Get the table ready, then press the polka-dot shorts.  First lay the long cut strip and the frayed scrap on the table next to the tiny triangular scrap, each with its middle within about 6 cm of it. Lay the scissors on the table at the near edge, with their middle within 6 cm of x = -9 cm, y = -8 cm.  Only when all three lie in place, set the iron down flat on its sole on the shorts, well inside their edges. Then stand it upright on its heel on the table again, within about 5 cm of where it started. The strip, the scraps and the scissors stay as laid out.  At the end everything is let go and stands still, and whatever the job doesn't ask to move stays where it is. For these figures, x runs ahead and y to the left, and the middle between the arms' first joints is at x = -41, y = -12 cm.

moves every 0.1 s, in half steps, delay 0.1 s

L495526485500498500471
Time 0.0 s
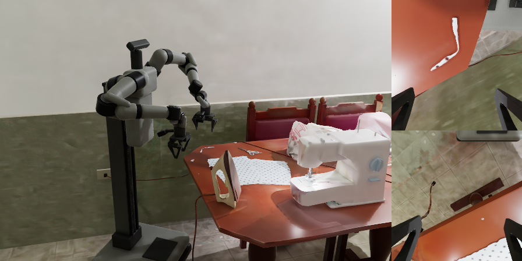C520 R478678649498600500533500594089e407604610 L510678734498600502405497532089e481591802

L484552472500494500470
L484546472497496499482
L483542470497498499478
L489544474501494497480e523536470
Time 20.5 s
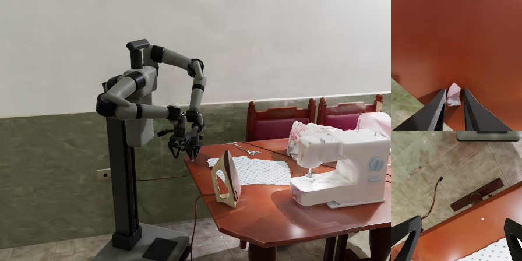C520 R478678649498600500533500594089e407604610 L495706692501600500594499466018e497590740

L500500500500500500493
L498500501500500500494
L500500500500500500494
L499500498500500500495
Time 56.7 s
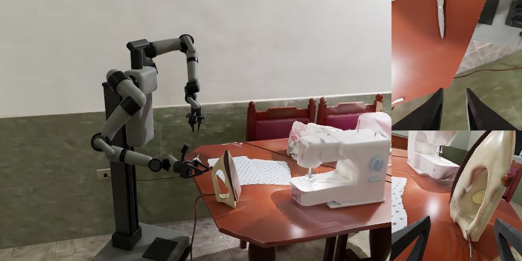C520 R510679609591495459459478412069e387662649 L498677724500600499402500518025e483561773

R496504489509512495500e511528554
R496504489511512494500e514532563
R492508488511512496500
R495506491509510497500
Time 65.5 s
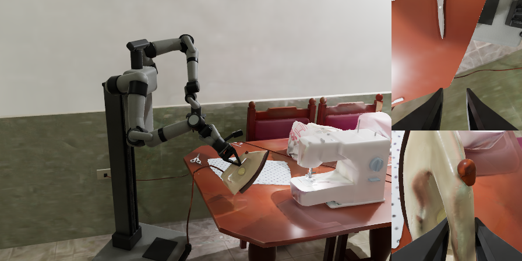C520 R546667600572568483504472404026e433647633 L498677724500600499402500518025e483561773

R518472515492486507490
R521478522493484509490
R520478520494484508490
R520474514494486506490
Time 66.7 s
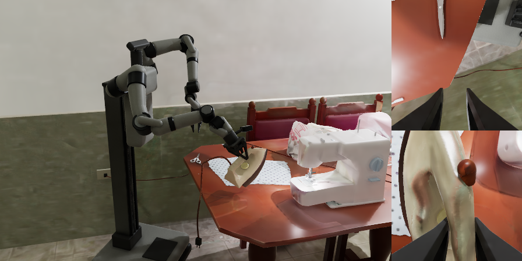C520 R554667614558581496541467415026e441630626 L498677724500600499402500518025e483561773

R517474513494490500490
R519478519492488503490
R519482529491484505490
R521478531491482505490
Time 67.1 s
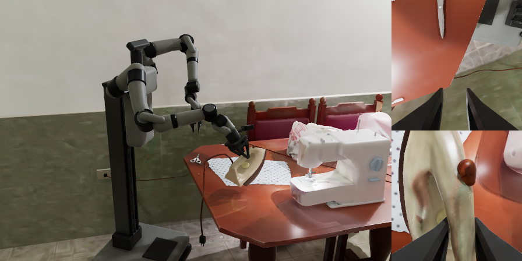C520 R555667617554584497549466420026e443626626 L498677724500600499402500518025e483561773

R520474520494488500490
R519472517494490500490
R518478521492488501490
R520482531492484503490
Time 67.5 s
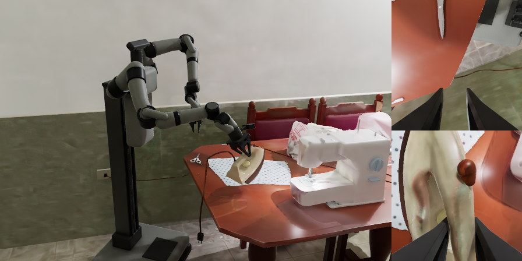C520 R557666620550586497557464426026e446622626 L498677724500600499402500518025e483561773

R521482535492482503490
R516478522494490502490
R516478520494490500490
R517480524490486501490
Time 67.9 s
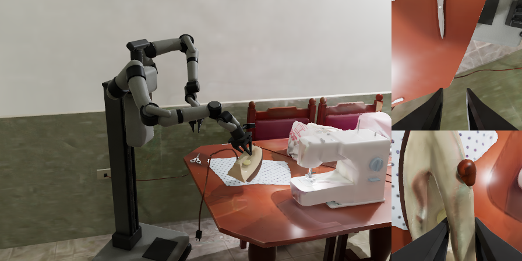C520 R558667626547588498565464433026e449620627 L498677724500600499402500518025e483561773

R517484530491484503490
R518482534491484503490
R516478522494490500490
R516478520494490500490
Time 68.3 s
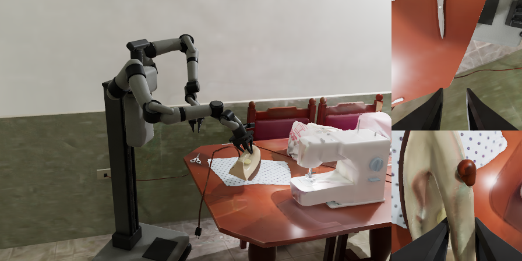C520 R560668630543590497573463442026e451617629 L498677724500600499402500518025e483561773

R513484525492486501490
R513486531491482503490
R515486535491484503490
R515482531487484500490
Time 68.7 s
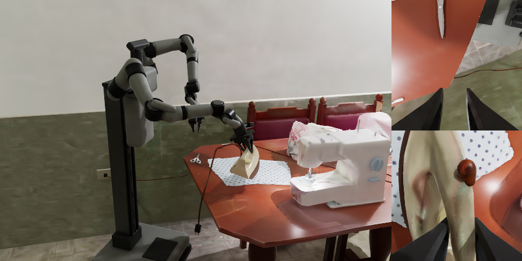C520 R560669635540592496580463452026e453615630 L498677724500600499402500518025e483561773

R515484531487484500490
R513486531490484501490
R513486529490484501490
R511488530489484500490
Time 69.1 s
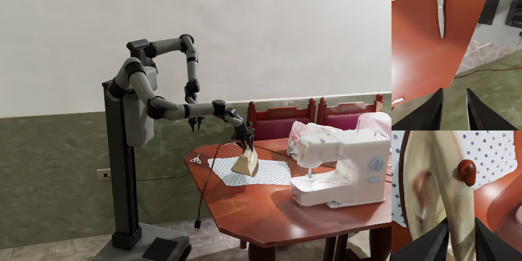C520 R561669640538592493586463464026e455613632 L498677724500600499402500518025e483561773

R510490528487484500490
R509494531487484500490
R510492528489484500490
R509492526489484500490
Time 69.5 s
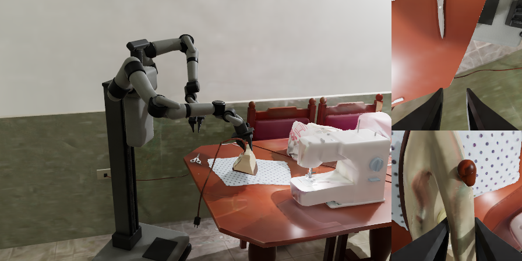C520 R562671645536593490590462478026e457612634 L498677724500600499402500518025e483561773

R509494525487484500490
R507496527487484500490
R507494527489486500490
R505494526489484498490
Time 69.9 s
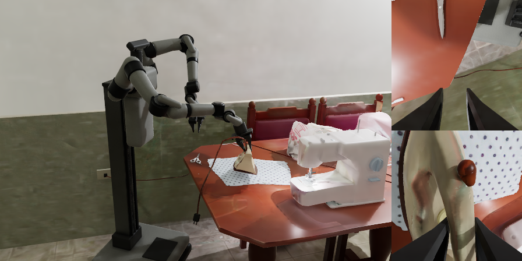C520 R561674650535593487593463491026e458612635 L498677724500600499402500518025e483561773

R505494526488482496490
R506496528488480496490
R507492519490484497490
R509492514492488496490
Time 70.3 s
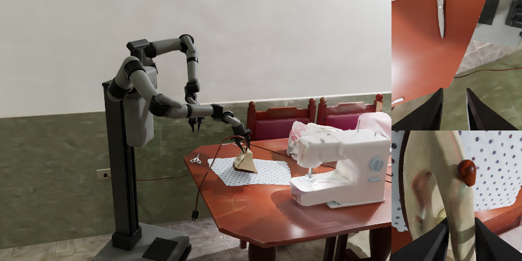C520 R560677655536592485593464506026e458612636 L498677724500600499402500518025e483561773

R509496514494490494490
R507502514494490494490
R505504515494492496490
R505504515495492498490
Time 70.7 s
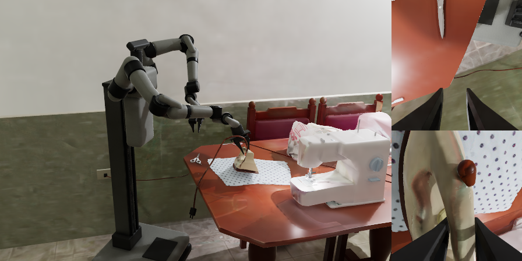C520 R560679656538591483592464514026e458612636 L498677724500600499402500518025e483561773

R507502514497492497490
R505502513497494497490
R503504509
R502508506
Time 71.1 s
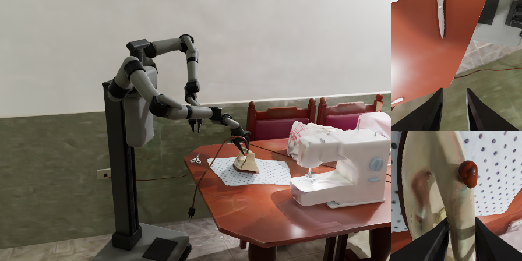C520 R560680658540590482591464519026e459612636 L498677724500600499402500518025e483561773

R503508503
R504508505
R505506507
R503504508
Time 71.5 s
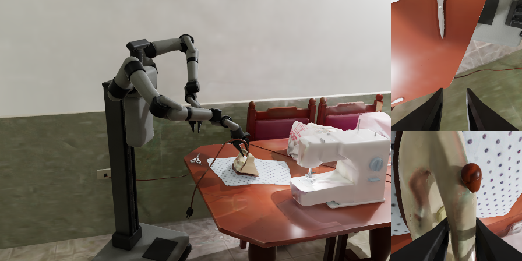C520 R560682658540590482591464519026e459613637 L498677724500600499402500518025e483561773

R503506508
R503510508
R501510508
R500512511
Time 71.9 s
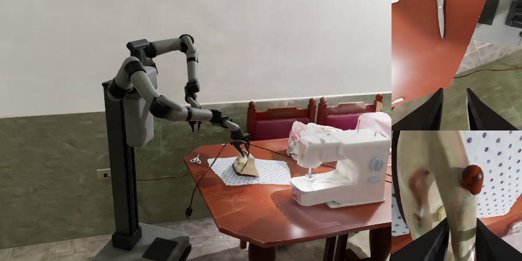C520 R561683657541589481591463520026e459614637 L498677724500600499402500518025e483561773

R500514511
R500514511
R498516511
R498516511
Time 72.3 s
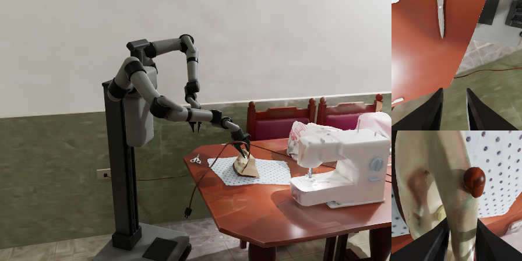C520 R561684657542589481590462520026e459614638 L498677724500600499402500518025e483561773

R496514514503500503526
R494512513503500503526
R494512513503500503523
R496508508503500501505
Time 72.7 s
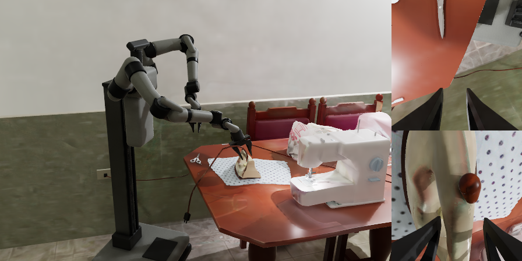C520 R561685658541589482590462520047e459615638 L498677724500600499402500518025e483561773

R496506506
R496504501
hold
hold
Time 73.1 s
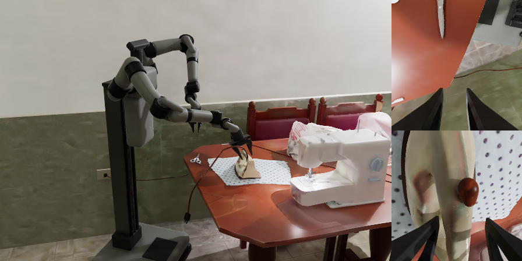C520 R561685659541589482590462520049e459615638 L498677724500600499402500518025e483561773

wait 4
R500508500
R500514500
R499512498500500500460
R502506499500500500460
R503500501500500500465
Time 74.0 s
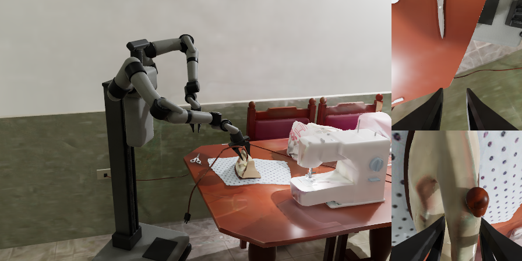C520 R561687659541590483590462520031e459616638 L498677724500600499402500518025e483561773

R502498499500500500475
R502498499500500500475
R502500499498500501475
R502488499
R502478499
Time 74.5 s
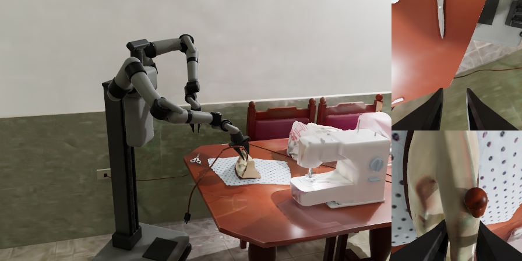C520 R561687659541590483591462519026e459616638 L498677724500600499402500518025e483561773

R499462498
R502438499
R511424483505512496490
R521416465511524494490
